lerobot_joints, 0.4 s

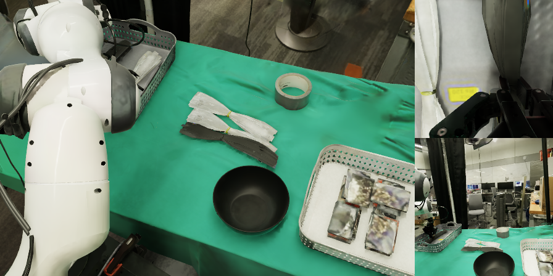R joints 36 57 16 -68 -19 123 44, 529 539 7, 2 -6 -100, -19 98 -6, 12. Camera 10 -227 961, 45 32 -83, 58 -82 0
{"j1.pos": 35.6, "j2.pos": 57.5, "j3.pos": 16.4, "j4.pos": -68.1, "j5.pos": -19.4, "j6.pos": 122.5, "j7.pos": 43.7, "grip.pos": 15}

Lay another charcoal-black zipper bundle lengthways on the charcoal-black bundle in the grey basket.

{"j1.pos": 35.4, "j2.pos": 58.7, "j3.pos": 16.6, "j4.pos": -66.0, "j5.pos": -19.2, "j6.pos": 122.0, "j7.pos": 42.0, "grip.pos": 45}
